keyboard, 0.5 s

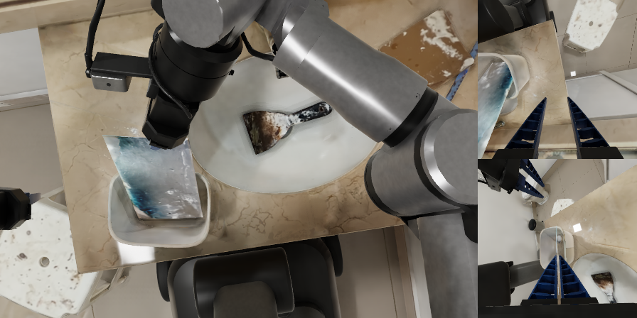R -132 614 9, -42 74 -52, 3 59 81, 4. L -357 655 -75, 8 100 0, -100 8 5, 40. Camera 831, -2 100 -3, 100 2 0

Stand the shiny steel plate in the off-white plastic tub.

R> f1 x4
